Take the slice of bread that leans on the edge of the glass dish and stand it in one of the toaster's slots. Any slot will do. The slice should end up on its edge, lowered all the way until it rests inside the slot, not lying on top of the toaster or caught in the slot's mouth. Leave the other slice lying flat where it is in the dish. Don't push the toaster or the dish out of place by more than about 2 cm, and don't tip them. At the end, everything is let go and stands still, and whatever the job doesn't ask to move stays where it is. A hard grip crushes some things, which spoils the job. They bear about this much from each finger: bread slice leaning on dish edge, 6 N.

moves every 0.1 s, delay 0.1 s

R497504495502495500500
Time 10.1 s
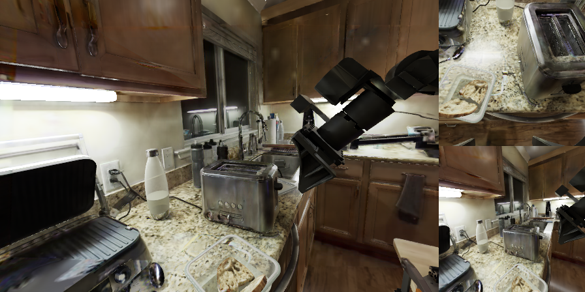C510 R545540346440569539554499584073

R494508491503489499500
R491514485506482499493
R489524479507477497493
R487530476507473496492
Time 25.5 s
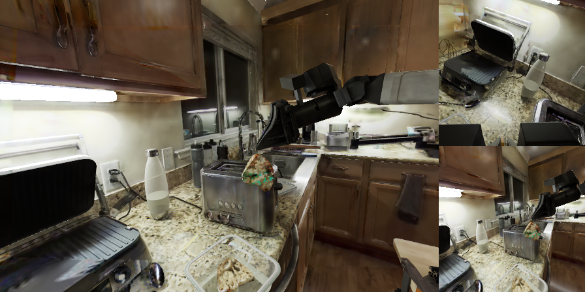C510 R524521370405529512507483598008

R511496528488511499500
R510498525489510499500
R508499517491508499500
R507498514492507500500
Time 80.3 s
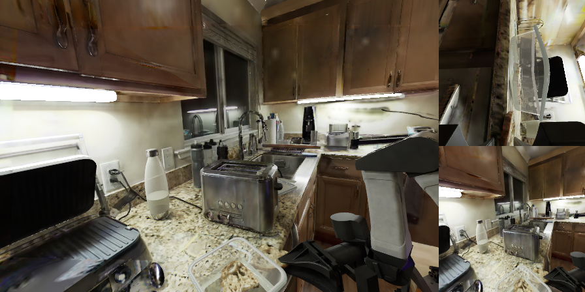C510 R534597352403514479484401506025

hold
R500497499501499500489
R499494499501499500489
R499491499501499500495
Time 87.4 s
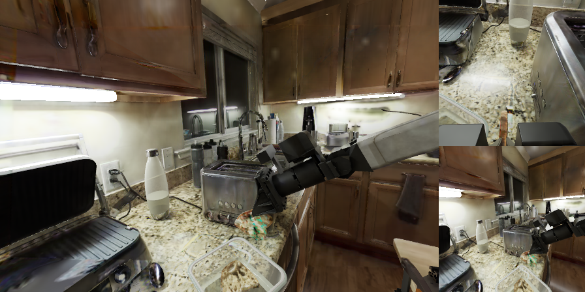C510 R519567364421550535541501591005

R502498502
hold
hold
hold
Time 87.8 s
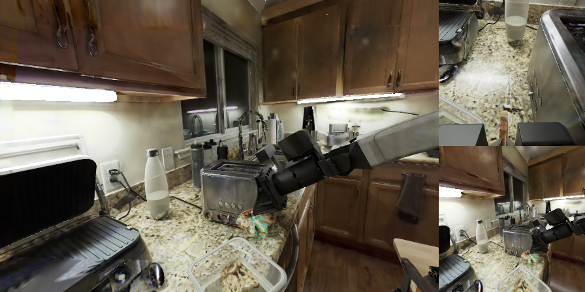C510 R520567364423552537543501590005

R499498500
R499498500
R499498500
R499498500
R499498500
R499498500
R499498500
R500482499502498502500
R500466499503497504500
R502445500505497507500
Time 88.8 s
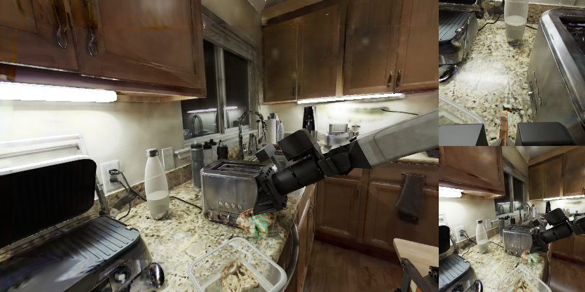C510 R520565364423551537543500590005

R505430500506496508500
R508422502507495509500
R510420504507495508500
R514429513505496504500
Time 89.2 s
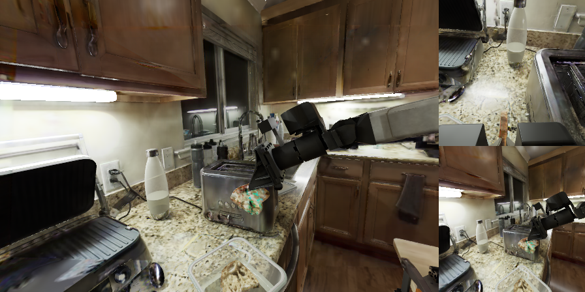C510 R517542366416540538541499591005

R516437519504496501500
R515451531501497498500
R512469541498498494500
R509500545494498490500
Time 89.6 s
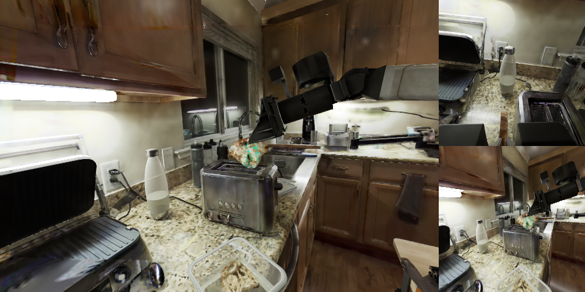C510 R520513376414528542542495591005

R509520539492498489500
R509528529491497489500
R508523522493497491500
R506514514495497494500
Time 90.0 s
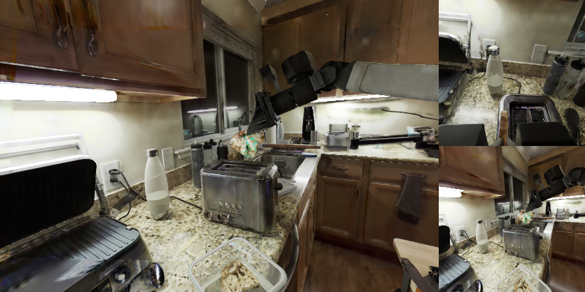C510 R520516389417537541543497590005

R507511512497497495500
R506511511497498496500
R506513513498498496500
R506516514497498496500
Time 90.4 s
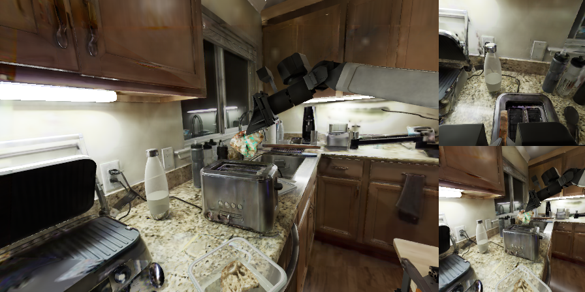C510 R521515392417538540543498590005

R506516513497498496500
R505514513498499497500
R505512512498499497500
R505511511498498497500
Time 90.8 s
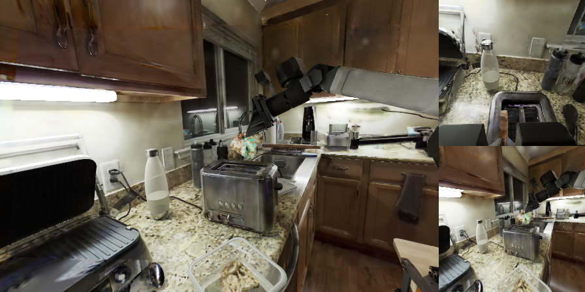C510 R521518395417540540543499590005

R505510509499498498500
R507511507499498497500
R506511504499498497500
R506511504498499497500
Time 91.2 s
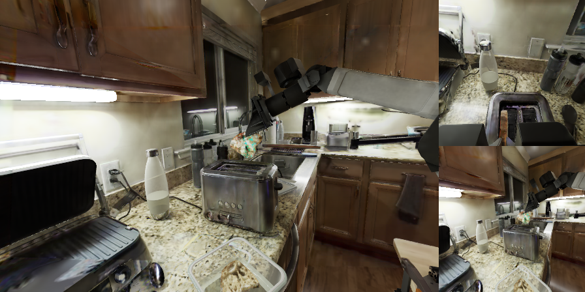C510 R521517397417540540543499590005

R505511504498499498500
R505510504
R504510504
R503510503
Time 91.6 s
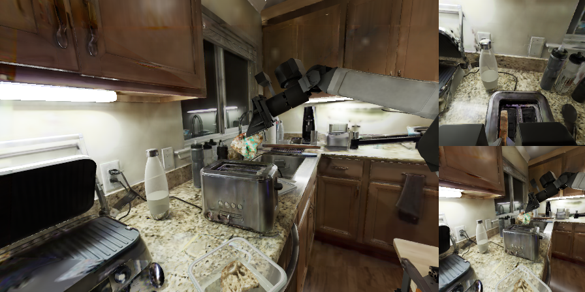C510 R522517397417540539542499591005

R501510501
R499509500
R499506500
R499503500
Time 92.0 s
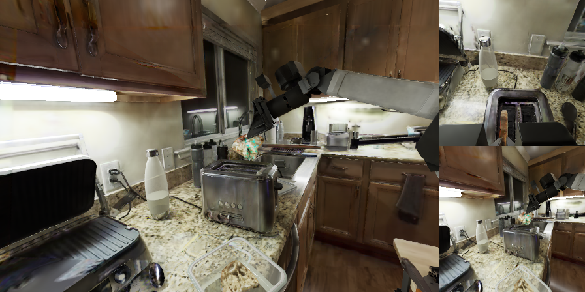C510 R522520398418542538542499591005

hold
hold
hold
R488504507502500501500
R476508514504501502500
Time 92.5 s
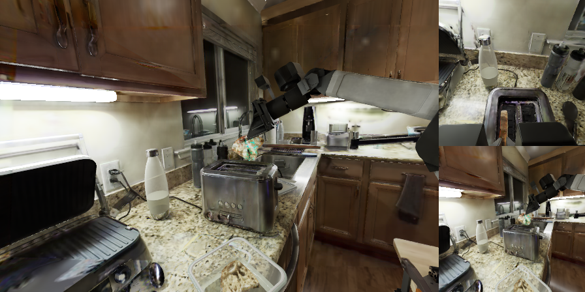C510 R522520398418542538542499591005

R470514518504502502500
R468513520506503503500
R475503513507503503500
R483495509507503504500
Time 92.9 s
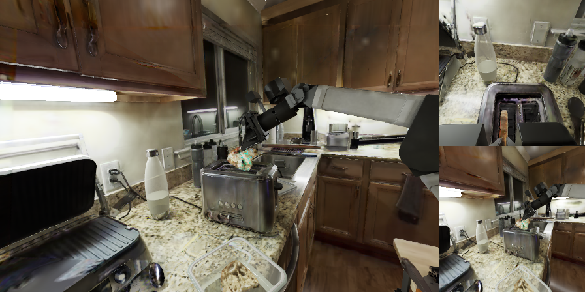C510 R516531402420547537542500591005

R489501509504503502500
R491512509501502500500
R491521509499502498500
R491528508498502497500
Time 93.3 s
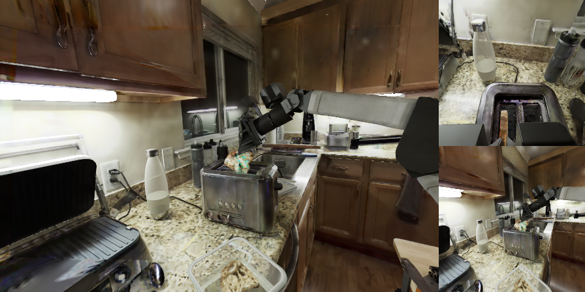C510 R514535403420548536542501591005

R491525507499502497500
R492519507500502498500
R491511506502501499500
R491508506
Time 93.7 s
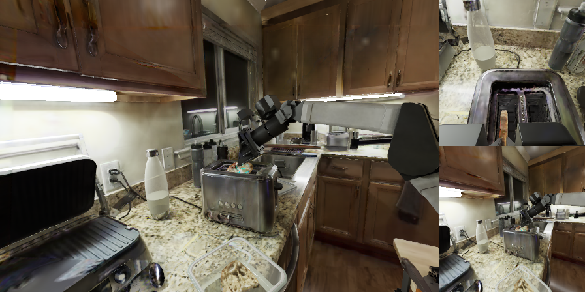C510 R514545403423554534542504591005

R491507505503501500500
R491505505503501500500
R490502506504501500500
R490501506504501500500
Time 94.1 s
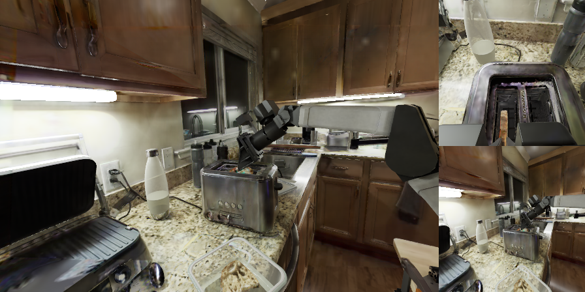C510 R514549404424556532542505590005

R490501505504501500500
R491500504505501501500
R491496504505500501500
R491494504505500502500
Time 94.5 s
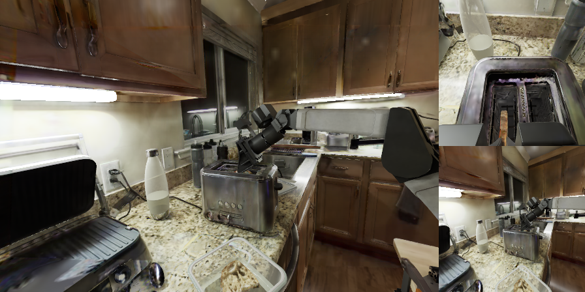C510 R514553404426559532543506590005

R491489504506500502500
R491489503506501502500
R491489503506501502500
R491489503505501502500
R492489503505500503500
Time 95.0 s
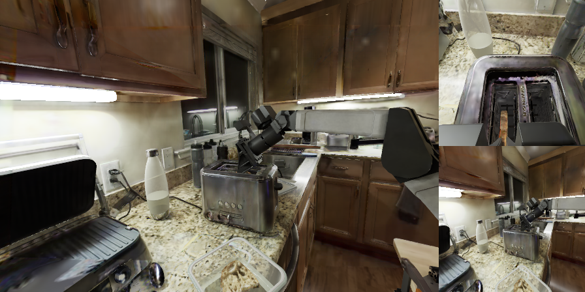C510 R513553404426559533543504590005

R494490504504500503500
R496491504503500502500
R498493503
R499495502
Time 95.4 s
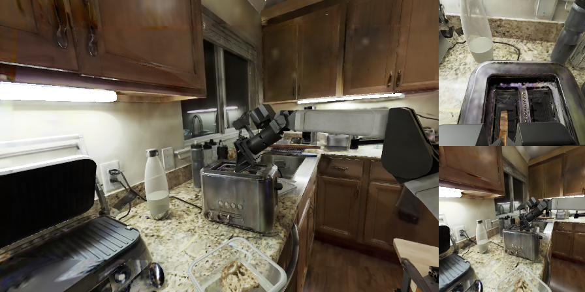C510 R512551405424556534543502590005

hold
R501503499
R501504499
R501503499
R501503499
R501502499
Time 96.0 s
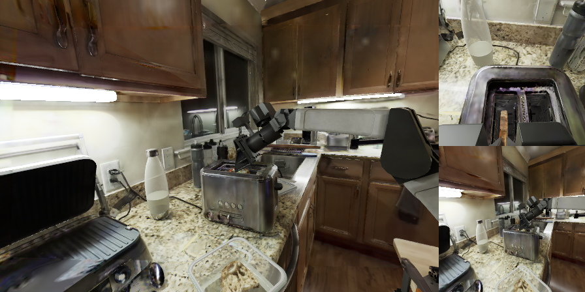C510 R511550405424555535543502590005

hold
hold
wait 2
R501501499500500500508
R501501499500500500508
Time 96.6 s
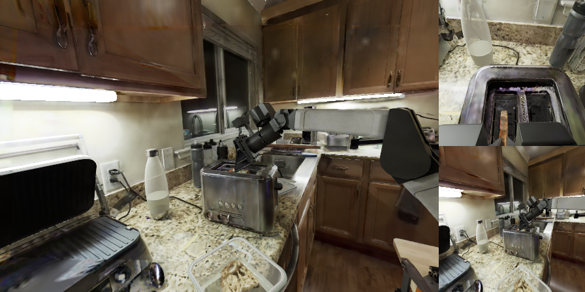C510 R511550405424555535543502590007

R501502499500500500506
R501502499
R501502499
hold
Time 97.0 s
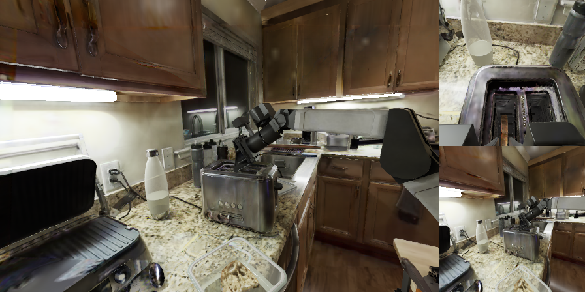C510 R511551405424556534543502590014

R502490499501501502500
R502478499503501504500
R509462495505501506526
R516446491507501509526
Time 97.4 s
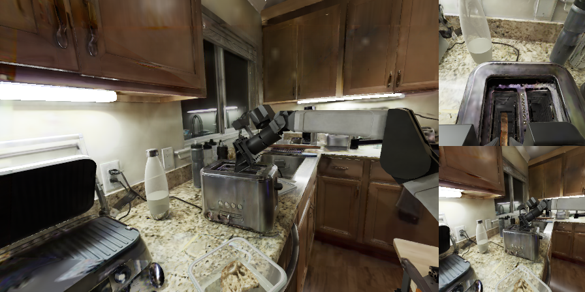C510 R512552406426556536544500590023

R527434481507500511536
R526436480507499510535
R536424472508498511534
R530427474507497510533
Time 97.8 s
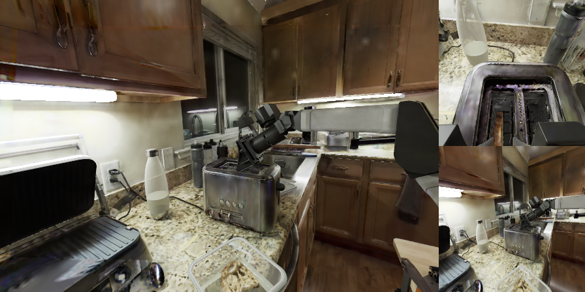C510 R517549406425553539546500589027

R521431475507496510532
R511435478507495510531
R504437478508494510528
R503436477508494510528
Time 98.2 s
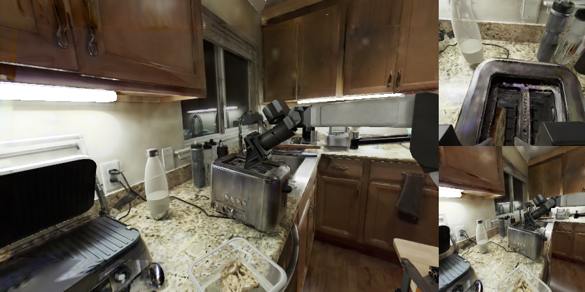C510 R522548405426554541549500587030

R504436477508494510528
R504436477508494510528
R503436477508494510528
R503436477508494510528
R504436477508494510528
R504437477508494510528
R503436477508494510528
R504436477508494510528
R500500500500500500528
R500500500500500500528
R500497499500500500528
R502496497500499500528
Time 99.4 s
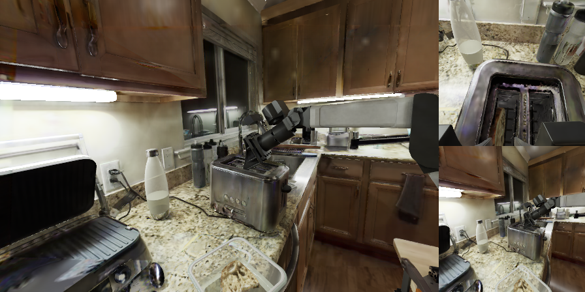C510 R521548406426553542549500587031

R503495496500499500528
R503495496500499500528
R502495495500499499528
R501495494499498499528
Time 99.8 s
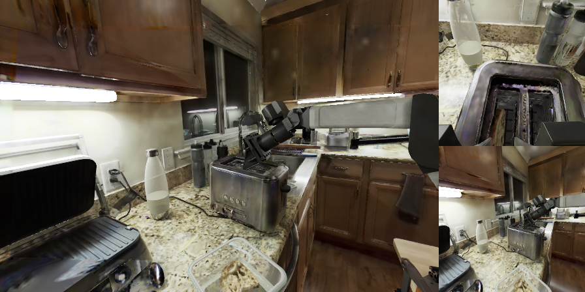C510 R520548406426553542549500587031

R500495493499498499528
R498495492499497499528
R497495491499497498528
R495494490498496498528
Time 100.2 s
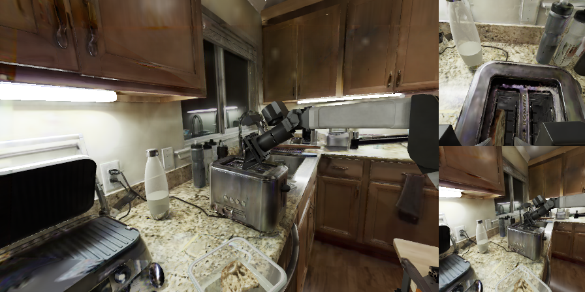C510 R520549407426552542549500587031

R495494488498495498528
R494493486498495498528
R495492484498494498528
R493492483498494498528
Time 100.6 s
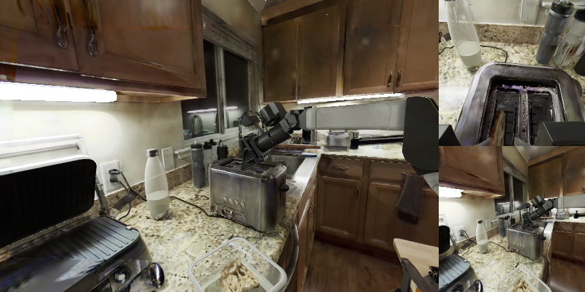C510 R519549407426553542550500587031

R493492483498494498528
R492492482498493498528
R492492482498493498528
R492492483498493499528
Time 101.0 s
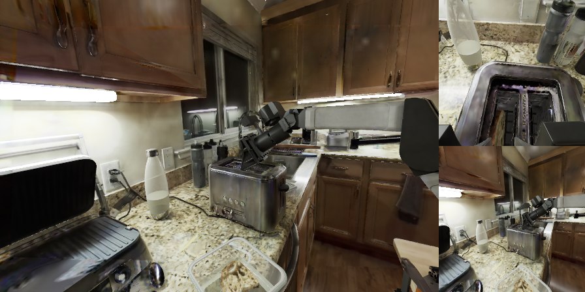C510 R519549407427554541549500587031

R493492483499494499528
R493492483499494500528
R493492483499494500528
R493492483499494500528
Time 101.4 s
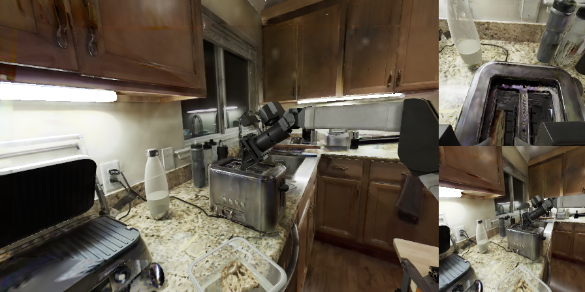C510 R519549407427555541549500587031

R493492484499494500528
R494493485498495500528
R494493485498495500528
R495493485498495500528
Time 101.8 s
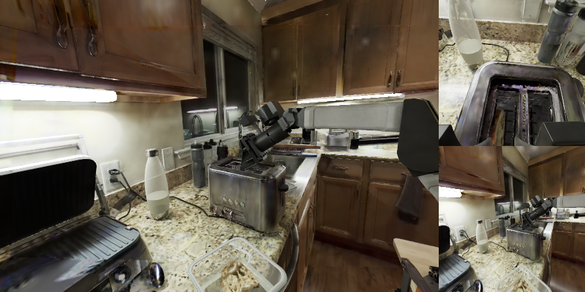C510 R518549407427555541548500588031

R495493485498495500528
R495493485498495501528
R495493485498495501528
R495492485498495501528
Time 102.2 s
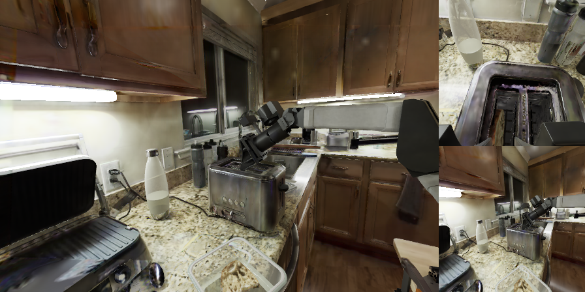C510 R518549407427555541548499588031

R495493485498495501528
R495492485498495501528
R495493485498495501528
R494492484498495501528
R493492482498494501528
R492491481498493501528
R491491479498493501528
R490491478498492501528
R489490477498491501528
R488490476498491501528
R488490475498490501528
R488490476498491501528
R489490477497491502528
